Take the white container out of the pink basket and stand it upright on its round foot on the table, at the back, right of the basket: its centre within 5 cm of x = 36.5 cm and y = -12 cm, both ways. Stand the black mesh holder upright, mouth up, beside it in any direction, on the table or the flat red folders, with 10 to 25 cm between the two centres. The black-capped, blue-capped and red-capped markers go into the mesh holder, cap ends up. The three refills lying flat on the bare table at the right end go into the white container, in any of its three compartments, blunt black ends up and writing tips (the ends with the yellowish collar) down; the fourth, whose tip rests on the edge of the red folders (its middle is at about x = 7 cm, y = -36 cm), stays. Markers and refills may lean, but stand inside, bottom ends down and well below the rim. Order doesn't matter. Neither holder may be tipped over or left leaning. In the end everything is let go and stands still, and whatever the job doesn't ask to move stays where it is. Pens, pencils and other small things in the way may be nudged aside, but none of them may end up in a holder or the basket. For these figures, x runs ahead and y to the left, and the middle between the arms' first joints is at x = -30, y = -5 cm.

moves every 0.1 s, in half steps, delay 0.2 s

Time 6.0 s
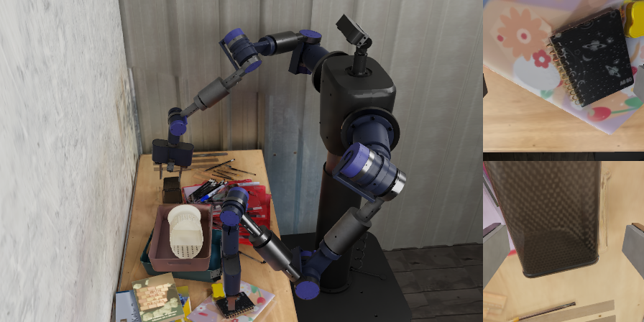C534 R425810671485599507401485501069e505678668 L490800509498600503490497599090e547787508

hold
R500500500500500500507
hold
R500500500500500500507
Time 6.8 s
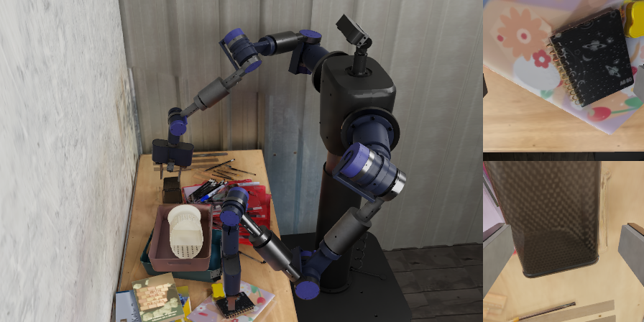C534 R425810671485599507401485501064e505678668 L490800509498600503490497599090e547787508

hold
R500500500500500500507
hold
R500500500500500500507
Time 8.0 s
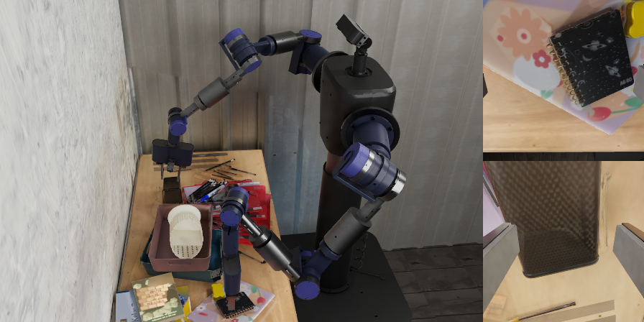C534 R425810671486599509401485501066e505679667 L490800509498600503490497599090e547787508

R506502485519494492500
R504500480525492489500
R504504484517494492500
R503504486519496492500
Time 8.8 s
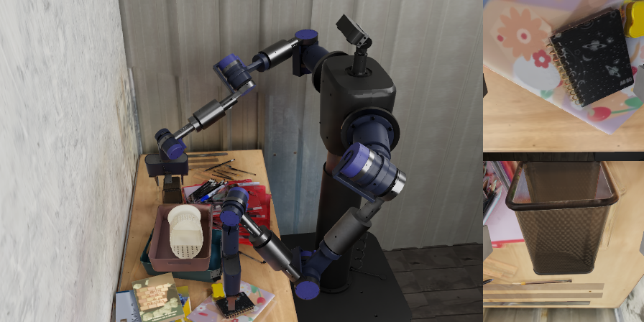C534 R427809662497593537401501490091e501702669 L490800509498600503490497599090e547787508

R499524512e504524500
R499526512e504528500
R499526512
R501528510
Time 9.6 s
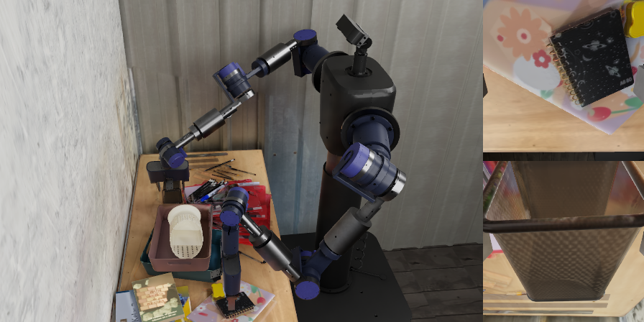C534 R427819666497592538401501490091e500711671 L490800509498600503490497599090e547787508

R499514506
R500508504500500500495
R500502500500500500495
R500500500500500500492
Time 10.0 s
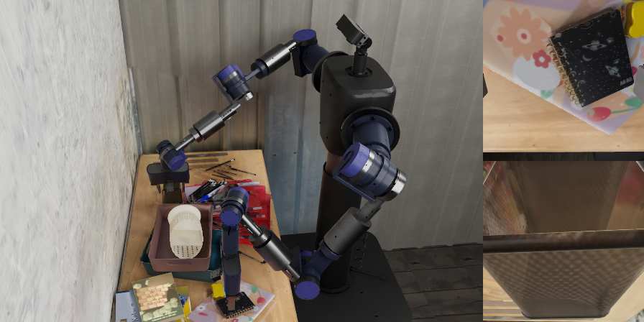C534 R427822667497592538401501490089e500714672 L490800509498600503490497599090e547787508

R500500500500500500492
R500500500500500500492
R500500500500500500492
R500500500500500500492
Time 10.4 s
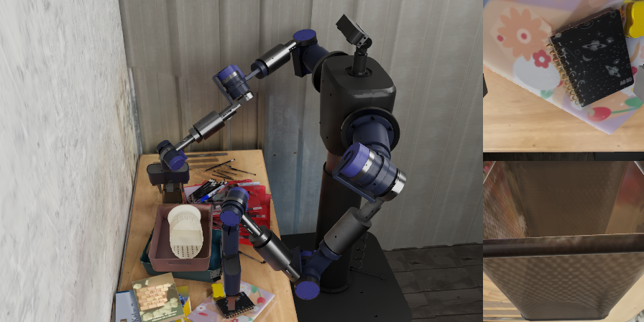C534 R426823667497592538401501490080e499714672 L490800509498600503490497599090e547787508

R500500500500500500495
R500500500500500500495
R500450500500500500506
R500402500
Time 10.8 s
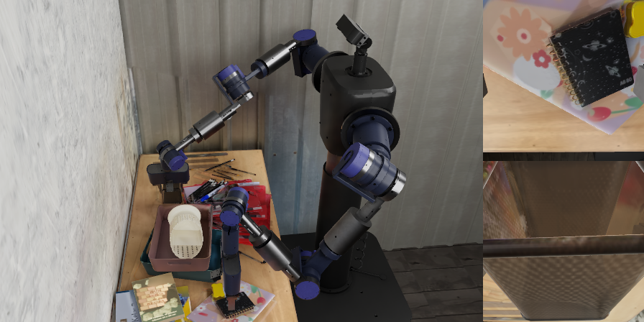C534 R426823667497592538401501490078e500712671 L490800509498600503490497599090e547787508

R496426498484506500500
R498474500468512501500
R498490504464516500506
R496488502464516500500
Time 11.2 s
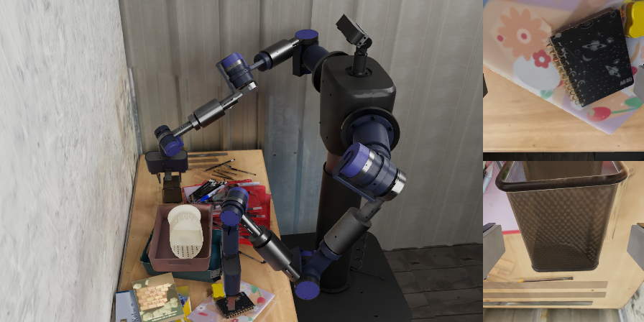C534 R426810668498595531400501492075e502700668 L490800509498600503490497599090e547787508

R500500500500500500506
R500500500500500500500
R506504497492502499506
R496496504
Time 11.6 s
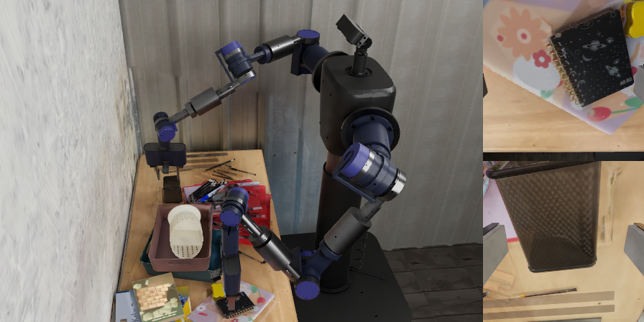C534 R426809668500598518400500498071e501691669 L490800509498600503490497599090e547787508

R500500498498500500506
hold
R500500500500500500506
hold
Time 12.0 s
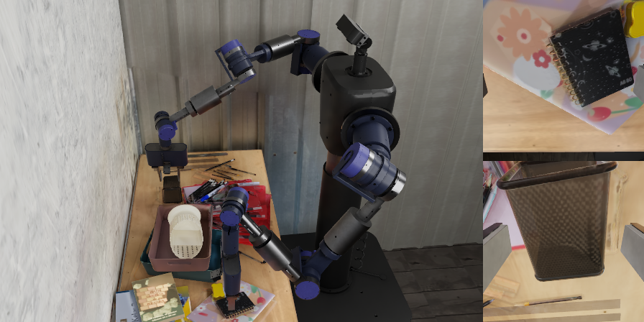C534 R426809669500599515400500499067e501690669 L490800509498600503490497599090e547787508

R500500500500500500506
hold
R500500500500500500506
hold
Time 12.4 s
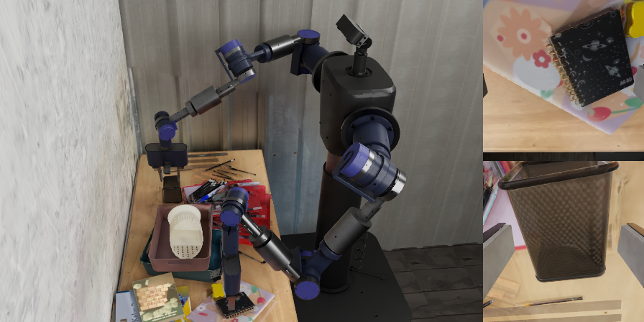C534 R426810669500599515400500499063e501690669 L490800509498600503490497599090e547787508

R500500500500500500506
hold
R500500500500500500506
hold
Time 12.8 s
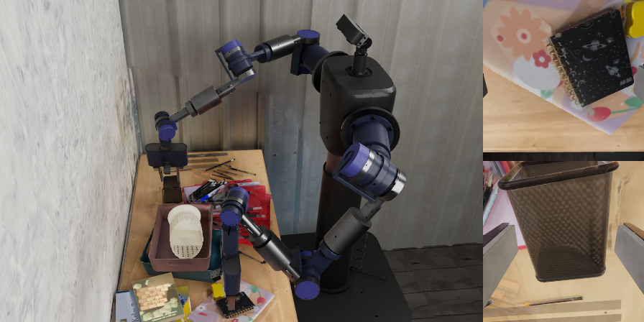C534 R426810669500599515400500499059e501690669 L490800509498600503490497599090e547787508

hold
hold
R501500492514492499534
R502502484528486501534
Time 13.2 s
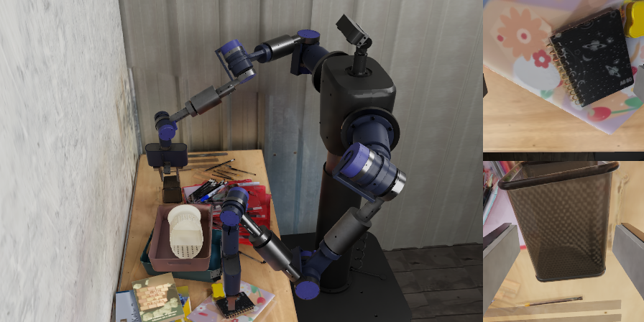C534 R426810669500599515400500499057e501691669 L490800509498600503490497599090e547787508

R506506479532484501517
R509506477532484501500
R503514494520490500500
R501526508506498499500
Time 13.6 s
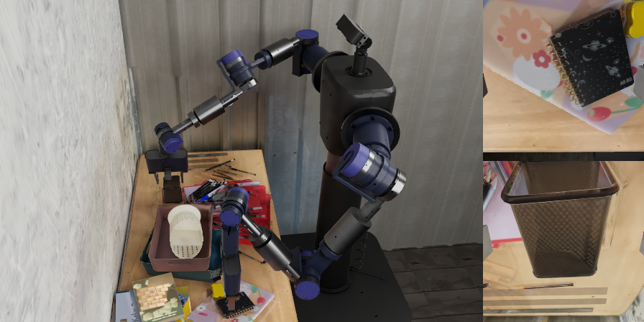C534 R426809665497594533400500490091e503699667 L490800509498600503490497599090e547787508

R499518510
R499514506
R499518506
R501520508
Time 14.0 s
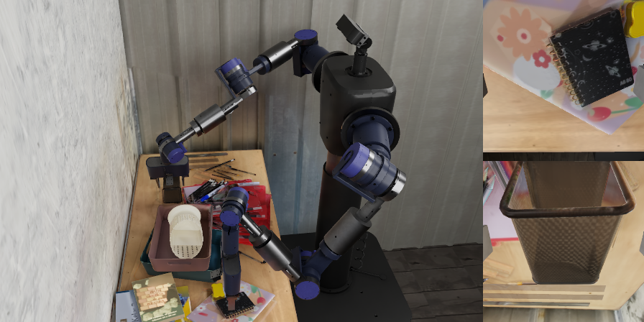C534 R427813665497592538401502488091e502706669 L490800509498600503490497599090e547787508

R499518508
R499516508
R499514508
R499512506
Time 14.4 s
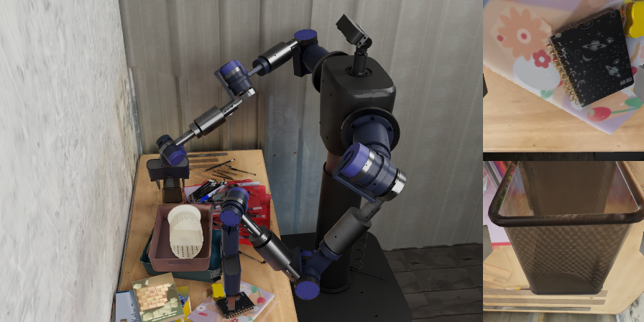C534 R427817666497592538401502488091e501708669 L490800509498600503490497599090e547787508

R499512506
R500510504
R500508504
R500508504
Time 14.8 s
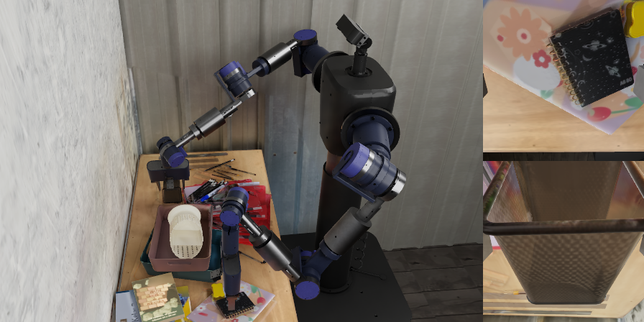C534 R427819668497592538401502488091e501710670 L490800509498600503490497599090e547787508

R500508504
R500508504
R500506502
R500506502
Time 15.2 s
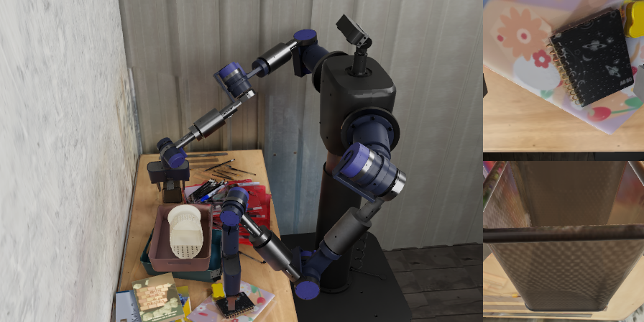C534 R427821668497592538401502488091e501711670 L490800509498600503490497599090e547787508

R500504502
R500504504
R500504502
R500506502
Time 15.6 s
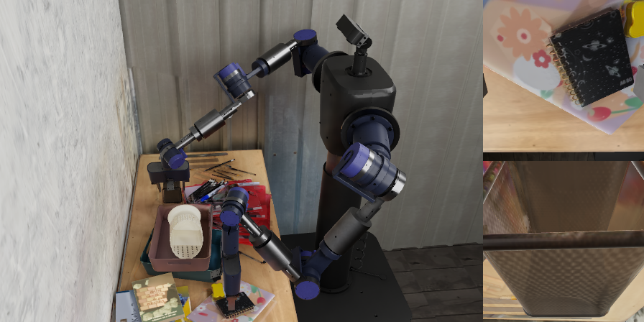C534 R427822669497592538401502488091e501711670 L490800509498600503490497599090e547787508

R500506502
hold
R500502502
R500504502
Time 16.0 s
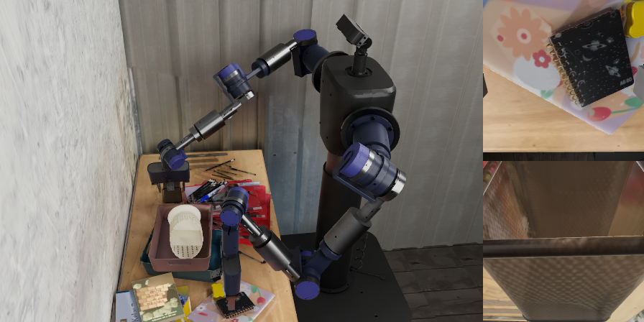C534 R427823669497592538401502488091e500712671 L490800509498600503490497599090e547787508

R500504502
R500504502
R500504502
R500504502500500500474
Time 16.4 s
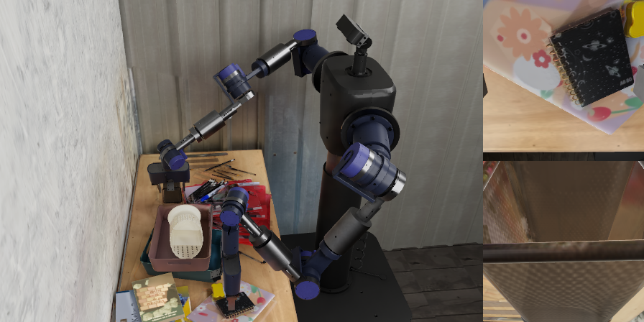C534 R427823669497592538401502488091e500712671 L490800509498600503490497599090e547787508

R500502502500500500474
R500500500500500500488
R500500500500500500488
R500500500500500500488
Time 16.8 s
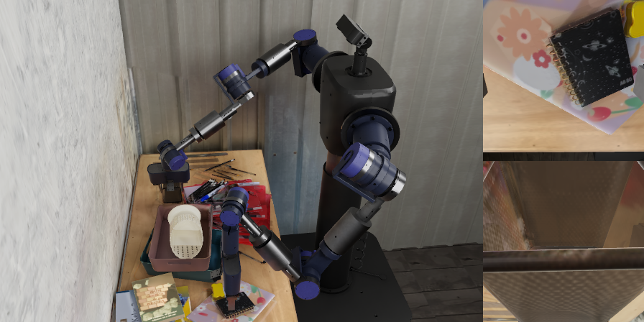C534 R426824670497592538401502488077e501712671 L490800509498600503490497599090e547787508

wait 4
R500474500
R500446500
R496434498
R498434496
R494454501484504500490
R487472505468510501490
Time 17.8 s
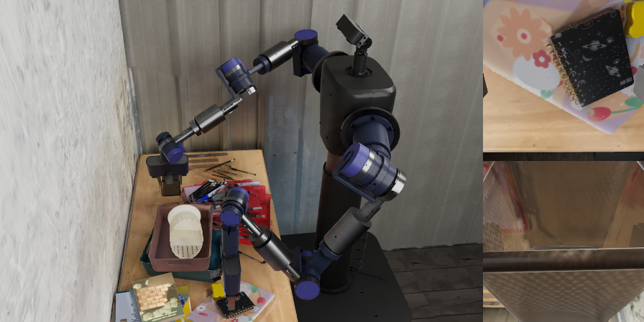C534 R426814671496592539401501488077e502704668 L490800509498600503490497599090e547787508

R487478507464514502490
R485478508464516502490
R487480507464514500490e465420545
R485480506464514500490e458420556
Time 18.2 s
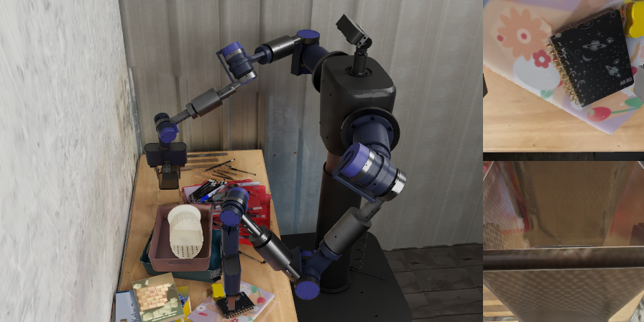C534 R424808671498598518400499495077e501689669 L490800509498600503490497599090e547787508

R487482505464514500490
R489484507464516500490
R489484505464516500490
R489484505464514500490
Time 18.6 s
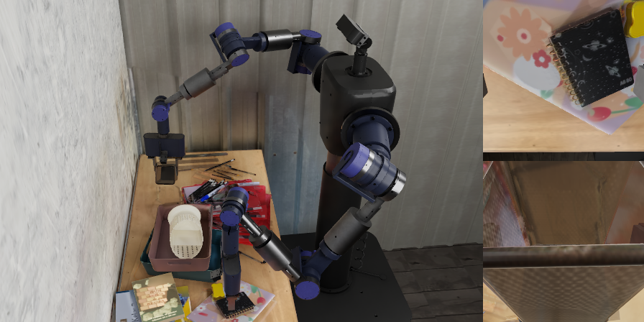C534 R422805673499600492400499505077e493675680 L490800509498600503490497599090e547787508

R489488505464514500490e454460590
R491488505464516500490e454468596
R492488503464516500490
R492490503464516500490
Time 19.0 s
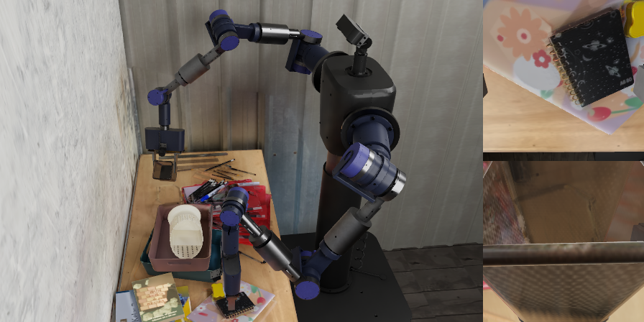C534 R420802673497594466401502514077e485667696 L490800509498600503490497599090e547787508

R494492503462514500490
R496494504462514500490
R498498504480510498490
R498498504494504497490
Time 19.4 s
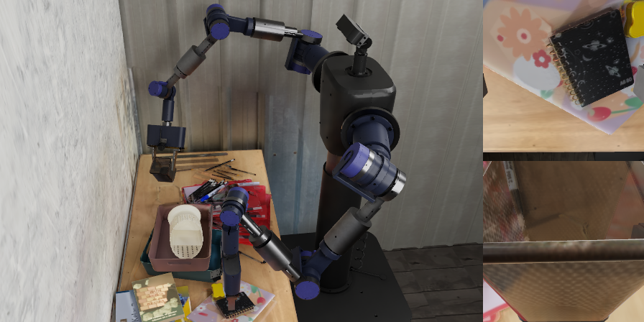C534 R419800674492581443403506522077e477664714 L490800509498600503490497599090e547787508

hold
hold
hold
hold
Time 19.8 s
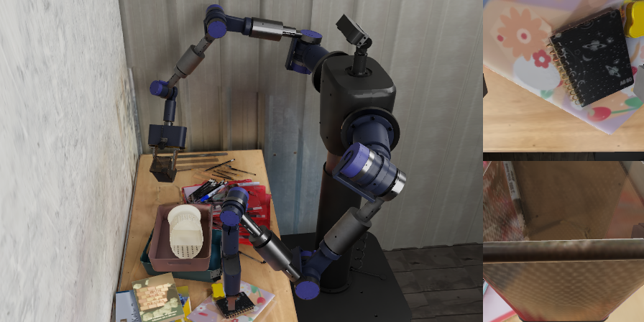C534 R419800674491578438403508525077e475666720 L490800509498600503490497599090e547787508

R502502498e500500498
R507504491498502500490e501502494
R512508483494504497490e501506490
R516512478490506497490e499512488
R521514472488510497490e500514484
R522514468488512495490e500516480
R520516468486514497490e500520478
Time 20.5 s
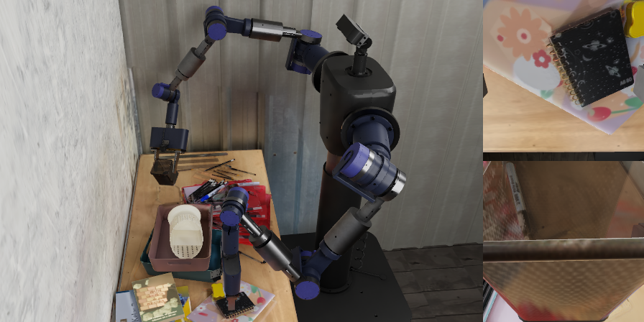C534 R421801670489575434405511528077e475668718 L490800509498600503490497599090e547787508

R518518468484516498490e501524476
R513520471486518499490e501528474
R507520477486520501490e501528472
R500520484488524503490e503530472
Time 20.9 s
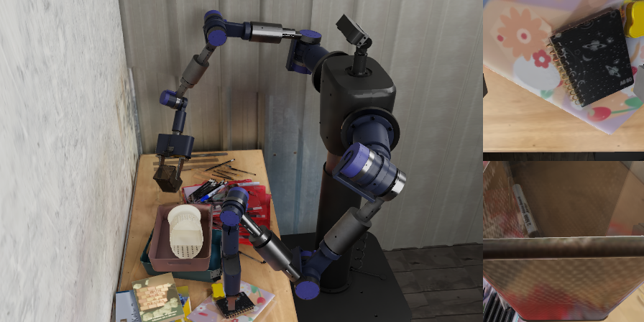C534 R424805663483568428408516537077e475672714 L490800509498600503490497599090e547787508

R495520493490526503490e503530472
R488518503491526505490e505530472
R482520514493526509490e505532472
R478520522495526510490e505532472
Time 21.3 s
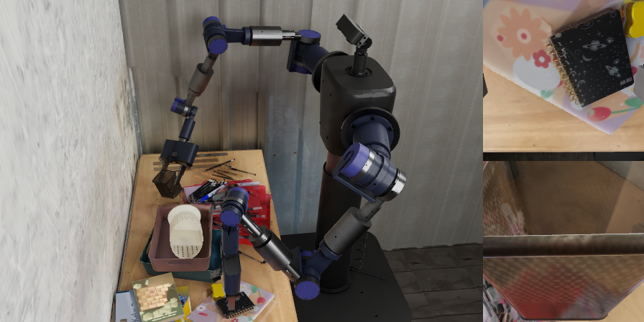C534 R424808660469560427416518551077e475678708 L490800509498600503490497599090e547787508

R475520531499528510490e507530475
R474516537501526512490e507528477
R477514542503524512490e506526479
R479512544505522513490e506524479
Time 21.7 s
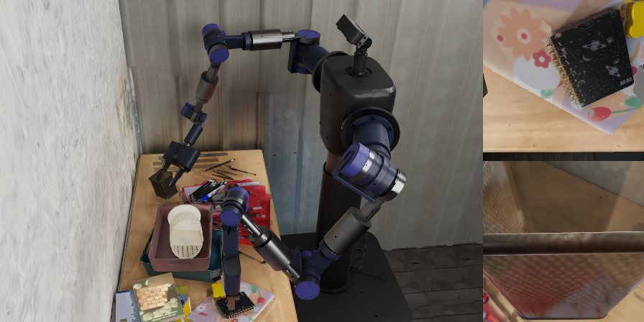C534 R418812666450555433426513566077e476684703 L490800509498600503490497599090e547787508

R479510544505520513490e506522481
R483506542505518511490e506518485
R488504537505514509490e505514488
R491502527503510506490e503510492
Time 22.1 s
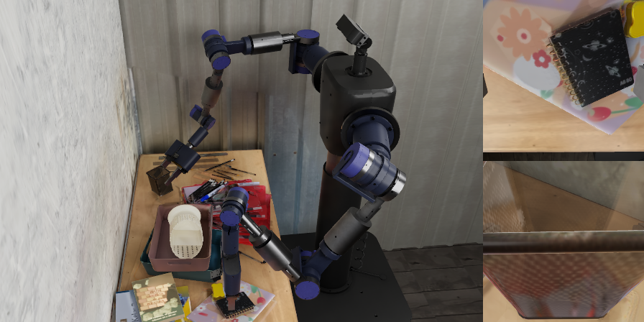C534 R414814675435552444436504577077e478689699 L490800509498600503490497599090e547787508

R494502515502506504490e502506496
R498502504e500502498
hold
hold
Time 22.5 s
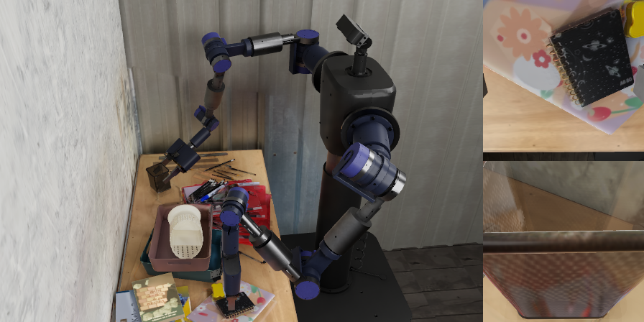C534 R412815680430550449441500581077e478691697 L490800509498600503490497599090e547787508

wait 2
R502512502502500500490
R504524504504500500490
R504518502
R502510500
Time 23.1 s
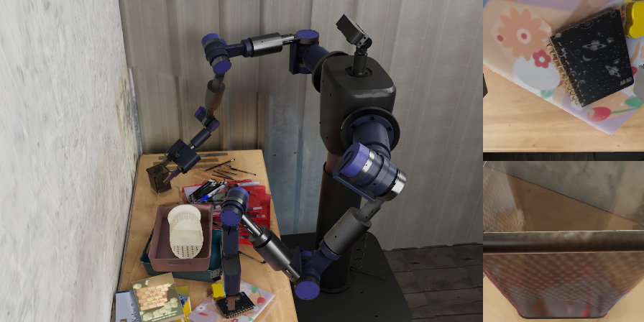C534 R412816680430550450441499581077e478692697 L490800509498600503490497599090e547787508

R500508500
R500510500
R500512500
R500510500
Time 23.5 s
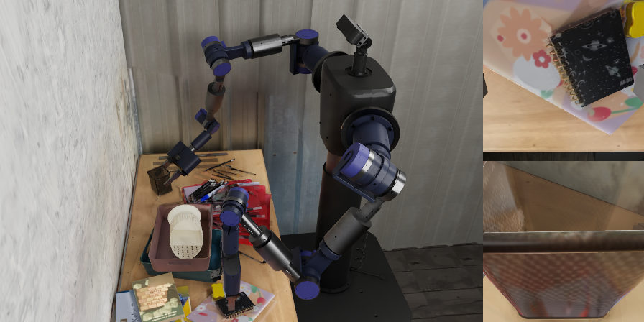C534 R413819680430551450441499581077e478694697 L490800509498600503490497599090e547787508

R500508500
R500506500500500500515
R502504500500500500515
R502502500500500500506
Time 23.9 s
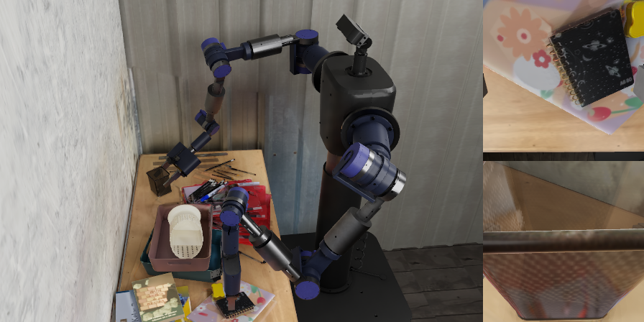C534 R412820680429550450441498581080e478696697 L490800509498600503490497599090e547787508

hold
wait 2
R526464519
R550428538
R556410542
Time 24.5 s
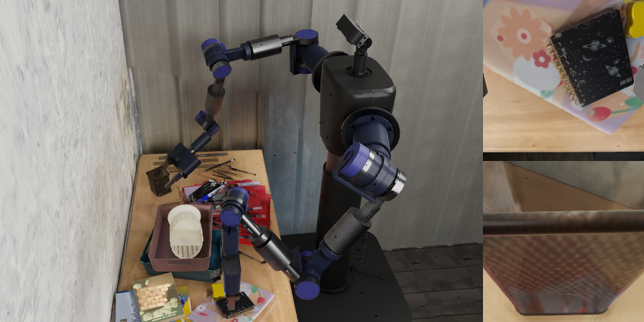C534 R414820681430551450441498581091e478695697 L490800509498600503490497599090e547787508

R558410544
R566414523505506487460
R574416502511512471460
R575412490514512467460
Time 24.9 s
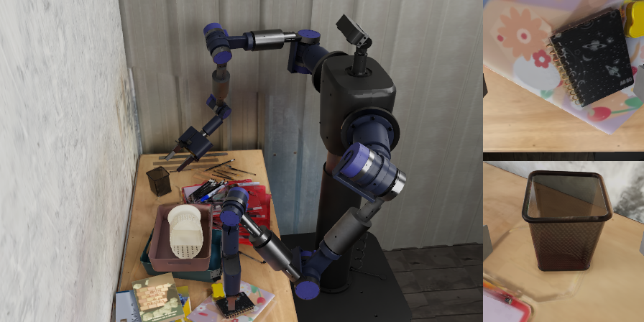C534 R427803690430553452442499582082e481678698 L490800509498600503490497599090e547787508

R571412492513512469471
R539446494508508483484
R509480495502502496494e517468510
Re497496510
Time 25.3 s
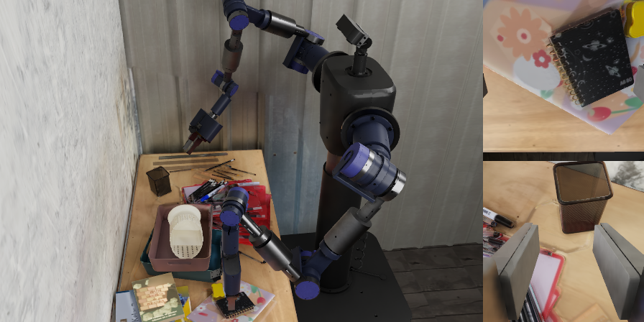C534 R441787689440571463450504587031e495648695 L490800509498600503490497599090e547787508

hold
hold
hold
hold
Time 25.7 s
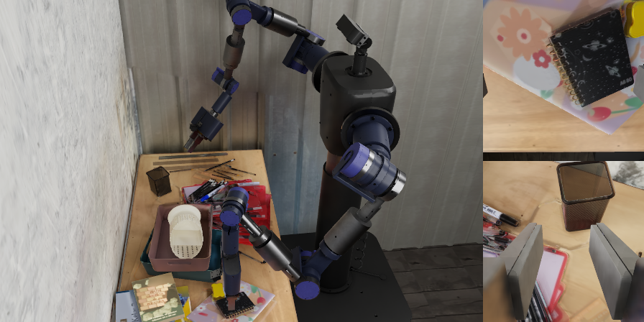C534 R442786689441572463451504587028e497644696 L490800509498600503490497599090e547787508

R498502504e498502502
R493506511504502502500e498504500
R486512521512506503500e500504496
R482518532516510502500e503504492
R482524540520514500500e501506490
R487530551524516499500e501508488
R494532556525518497500e502510484
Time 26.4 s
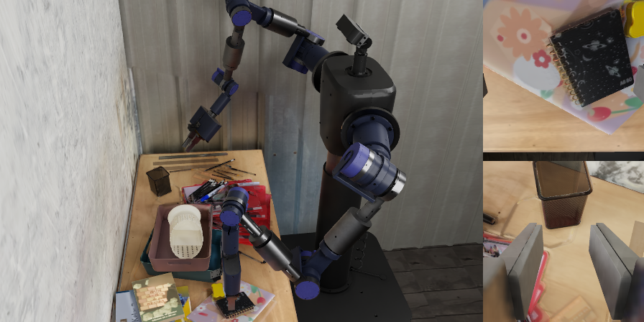C534 R439789695438574474456495590028e497645695 L490800509498600503490497599090e547787508

R502536559525522493500e502512482
R516542556526522487500e504512482
R532544554526522483500e504514480
R547546545522522478500e504514480
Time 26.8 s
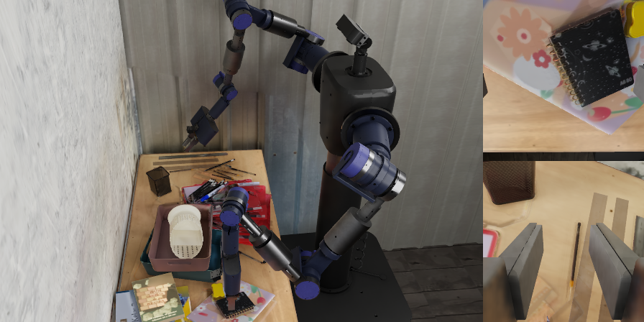C534 R438796707439579497468479592028e498648692 L490800509498600503490497599090e547787508

R563550533517524474500e504516480
R578550520513522469500e504516480
R590550504510520465500e504516480
R598548486504518464500e506516481
